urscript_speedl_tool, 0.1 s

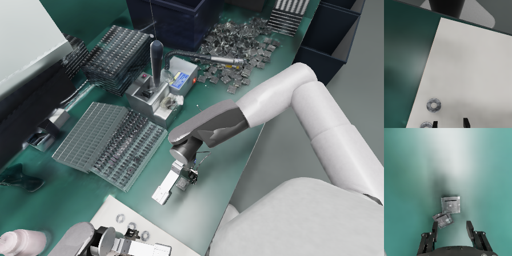R -25 809 238, -3 100 0, -80 -2 61, 47. L -178 800 13, 13 99 -2, -19 0 -98, 44. Camera 879, 0 88 48, 100 0 0

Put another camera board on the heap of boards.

speedl(in_tool([0.031, -0.003, -0.002, 0.02, 0.00, -0.14]), a=5) # right
rq_move(80) # right
speedl(in_tool([-0.005, 0.031, -0.017, 0.00, 0.00, 0.00]), a=5) # left
rq_move(97) # left
